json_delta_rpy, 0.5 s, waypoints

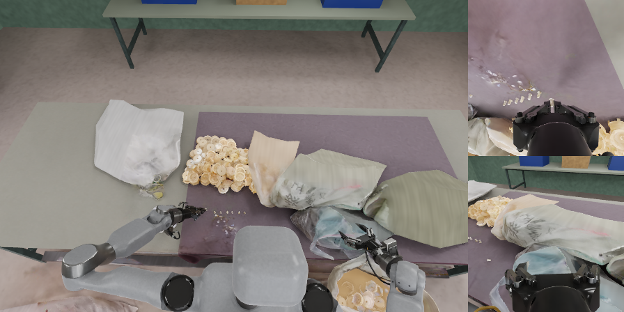R 295 -444 225, 74 31 -60, 39 -92 0, 88. L 433 212 39, 45 -57 -69, 60 76 -24, 6. Camera -83 27 1350, 55 3 -84, 3 -100 -1

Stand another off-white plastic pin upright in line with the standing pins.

{"left": {"position": {"x": -1.0, "y": -14.7, "z": -25.2}, "rotation": {"roll": 8.5, "pitch": -12.0, "yaw": -10.4}, "grip": 0.04}}
